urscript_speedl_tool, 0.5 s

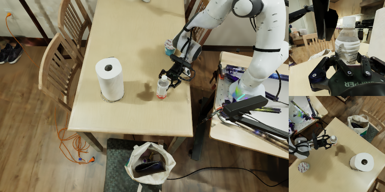R 120 1013 583, -62 5 -79, -79 2 62, 58. Camera 1144, 1 89 46, 100 -1 0

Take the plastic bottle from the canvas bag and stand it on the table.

speedl(in_tool([-0.001, 0.000, 0.000, -0.01, 0.00, 0.00]), a=5)
rq_move(205)
